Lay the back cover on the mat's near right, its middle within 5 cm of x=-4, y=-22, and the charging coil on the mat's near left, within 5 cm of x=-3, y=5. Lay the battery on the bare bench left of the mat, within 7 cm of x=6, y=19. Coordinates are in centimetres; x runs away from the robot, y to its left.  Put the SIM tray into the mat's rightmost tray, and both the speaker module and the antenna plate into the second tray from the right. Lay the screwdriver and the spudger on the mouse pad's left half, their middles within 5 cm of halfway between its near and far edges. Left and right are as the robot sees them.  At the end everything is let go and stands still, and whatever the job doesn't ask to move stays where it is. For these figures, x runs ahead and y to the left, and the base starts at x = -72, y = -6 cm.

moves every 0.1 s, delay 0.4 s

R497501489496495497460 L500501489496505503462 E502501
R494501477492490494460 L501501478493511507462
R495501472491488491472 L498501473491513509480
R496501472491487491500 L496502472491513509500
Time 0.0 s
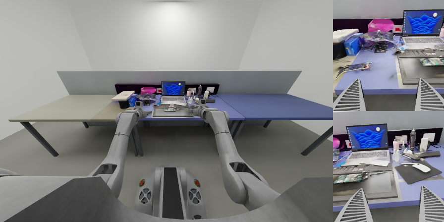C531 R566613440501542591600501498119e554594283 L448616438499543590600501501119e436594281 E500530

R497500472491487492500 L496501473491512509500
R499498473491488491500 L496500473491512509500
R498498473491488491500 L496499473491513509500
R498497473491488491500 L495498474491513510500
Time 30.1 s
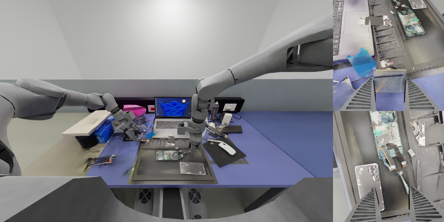C530 R539629342499600500515500599070e600502316 L450633377552585489480499402066e414518317 E500530

L496500492500496507490
L492500484500493514490
L490493482500492517490
L489490485501491517490
L488492484501491518490
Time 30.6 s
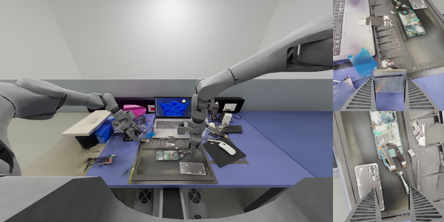C530 R539629342499600500515500599070e600502316 L450634376551585489481499402065e413516316 E500530

L488494483500491518490
R498501509500500500460 L487495483500492519490
R495502517499500500460 L487497481500492519490
R494503524499500500464 L488498480500492519490
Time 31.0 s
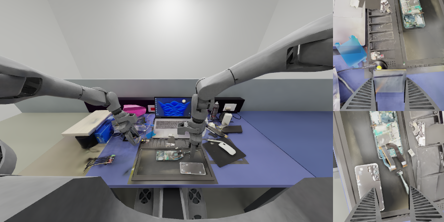C530 R539629342499600500515500599070e600502316 L446634368532595493493495400065e407500310 E500530

R493505523499500500490 L487500479500491519490
R493505523 L487501480500492519490e520498512
R493506523499499500500 L486504479499492519490e522505516
R495504514 L490506483498495511490
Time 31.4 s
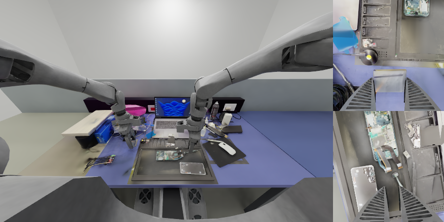C530 R538629347499600499515501599023e598502317 L442633361508600495507494400065e410491308 E500530

R496506511 L492509486499496510490
R496506512499500500500 L493509489500495511490
R497506513 L492510487499495512490
R498505508 L493507491499497508490e524503511
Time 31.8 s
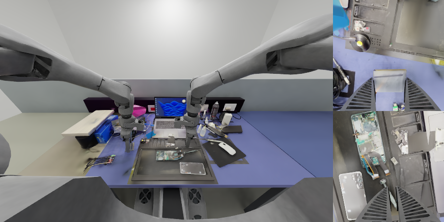C530 R536630356499600498515503599014e593504320 L438634354485599495519497402065e418489313 E500530

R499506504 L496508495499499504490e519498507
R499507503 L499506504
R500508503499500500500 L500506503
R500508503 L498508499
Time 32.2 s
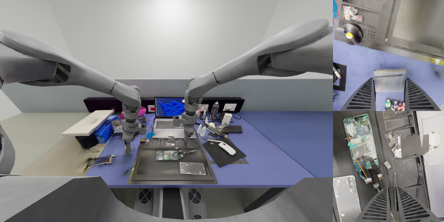C530 R534631360498600497515503599014e589505322 L436637349473596492526500403065e424493318 E500530

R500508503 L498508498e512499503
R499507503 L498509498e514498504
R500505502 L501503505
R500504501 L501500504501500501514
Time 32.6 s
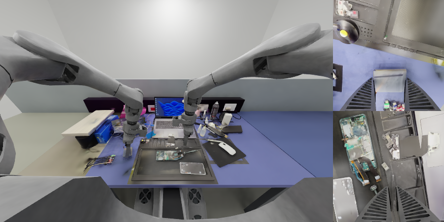C530 R534633362498600496515504599014e588507322 L435639349471595492526500404065e429493319 E500530

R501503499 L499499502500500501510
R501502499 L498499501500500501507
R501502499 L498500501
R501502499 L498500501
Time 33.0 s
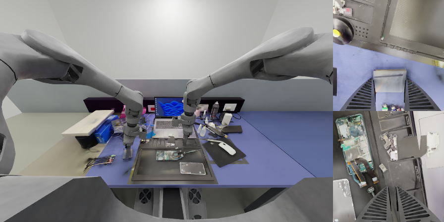C530 R533634363498600496515504599014e587508323 L435642348471595492526500404066e432493320 E500530

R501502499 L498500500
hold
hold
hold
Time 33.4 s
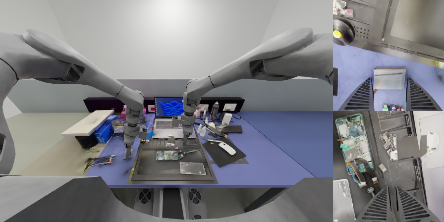C530 R533635363498600496515504599014e587508323 L436642349471595492527500404074e433493320 E500530

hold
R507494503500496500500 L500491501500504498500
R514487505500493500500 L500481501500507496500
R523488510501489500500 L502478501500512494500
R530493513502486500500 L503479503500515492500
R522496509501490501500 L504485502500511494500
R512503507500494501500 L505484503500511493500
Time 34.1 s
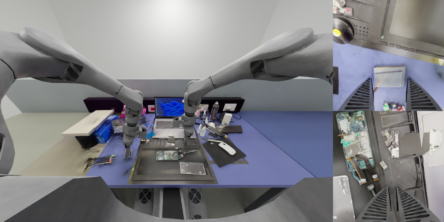C530 R536635363499600495512505599014e588508322 L435640348471595492523499403074e431491319 E500530

R510511506500495500500 L504483502500515492500
R507508504 L507479502500518490500
R501503500e505505499 L509478503500518490500
Re504504499 L508486503500510494500
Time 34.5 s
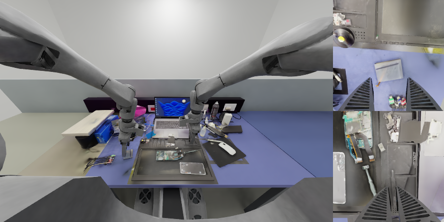C530 R546633367500600496496504600014e594504319 L434634349478597496506498400074e426482313 E500530

L509488504500509495500
L508490502500511494500e480501487
L508489503500511494500e477503486
L507494500499506496500
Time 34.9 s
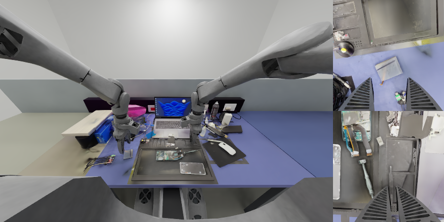C530 R548636368500600497492503600014e595506319 L435627349488599499484497401074e419476305 E500530

L508497502500505496500
L508498504500506496500
L508498503500507496500
L507498502500507497500e488508496
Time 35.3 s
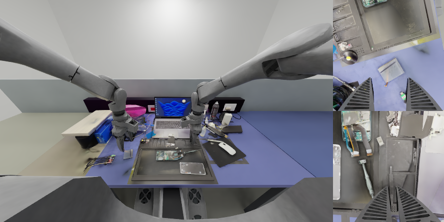C530 R548636368500600496493504600014e595507319 L437624350493600500471498404074e413476301 E500530

L507498502499507497500e486510496
L506501500499504497500
L502502498
L501501498
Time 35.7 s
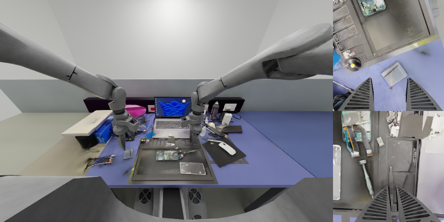C530 R548636368500600496493504600014e595506319 L440623352498600501463500407074e411476300 E500530

hold
hold
hold
hold
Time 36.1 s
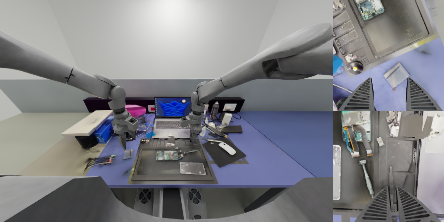C530 R548636368500600496493504600014e595506319 L441622353500600500459500409074e408479299 E500530

hold
hold
hold
hold
R499505499
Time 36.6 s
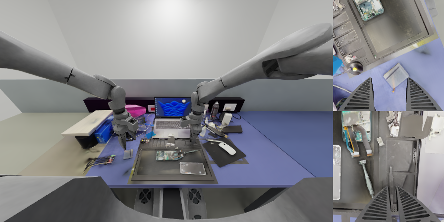C530 R548636368500600496493504600014e595507319 L442623352500600500459500409074e408479299 E500530

R498510499501501501500
R497511499
R497510497
R498508497
R499506498
R498504500
R498503500
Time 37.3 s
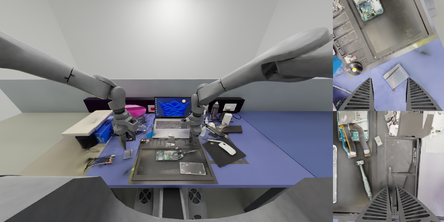C530 R547639368500600498494502600014e596508319 L442623352500600500458500409074e408479299 E500530

R498502500
R499501500
hold
R498501500
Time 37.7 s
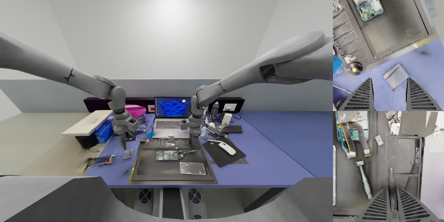C530 R547640367500600497494503600015e595510320 L442623352500600500458500409074e408479299 E500530

R498501500
hold
R499501500500500500494
R499501500500500500494
R498501500
R498501500
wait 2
R499496500
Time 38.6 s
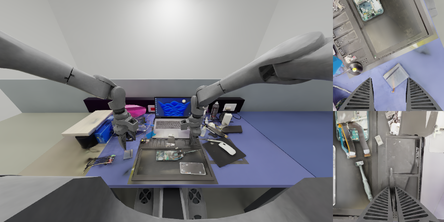C530 R547641368500600497494503600008e595510320 L442623352500600500458500409074e408479299 E500530

R499492500
R499484494
R500476489
R501482493
R501492499
R501498500
hold
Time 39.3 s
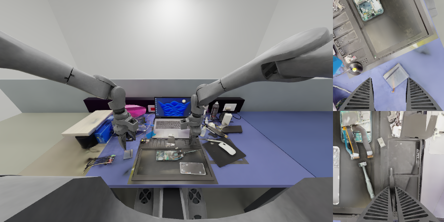C530 R547637366500600497494503600008e596508319 L442623352500600500458500409074e408479299 E500530

hold
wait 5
R509496497500504500500
R518492495500507500500
R524494496501513499500
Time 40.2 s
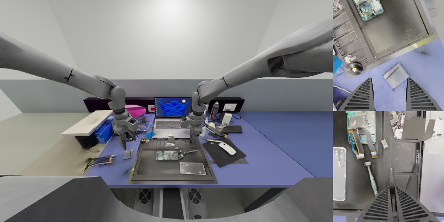C530 R547634365500600497494503600008e597505318 L442623352500600500458500409074e408479299 E500530

R525497496501519499500
R527499495501521499500
R526498495502520499500
R526499495502520499500
R526499495502520500500e521513487
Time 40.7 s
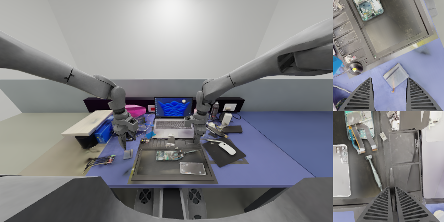C530 R554632362500600497508503600008e602504315 L442623352500600500458500409074e408479299 E500530

R526501495501521500500e520514486
R527505491500521499500
R527506493501521499500
R527507494501521499500
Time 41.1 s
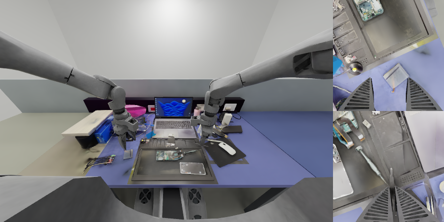C530 R563631360500600499536501593008e609506311 L442623352500600500458500409074e408479299 E500530

R517506496501512499500
R514508498501511499500
R512510497501513500500e505500495
R514511498500513500500e504500495
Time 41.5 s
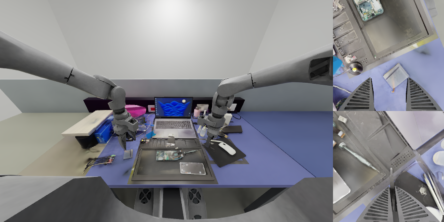C530 R573632357501600500561499579008e615510306 L442623352500600500458500409074e408479299 E500530

R508504504501507500500
R504505505
R502508502
R503510501
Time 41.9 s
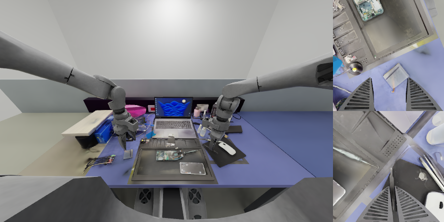C530 R579636354501600500574499567008e618512303 L442623352500600500458500409074e408479299 E500530

R504510501
R503510502
R503510502
R503509501
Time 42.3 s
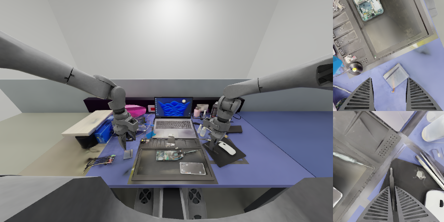C530 R579637355501600501577499564008e619513303 L442623352500600500458500409074e408479299 E500530

R503506500501500499509e499497501
R502504501501500499509e499496501
R499500504501500500506
R500500503
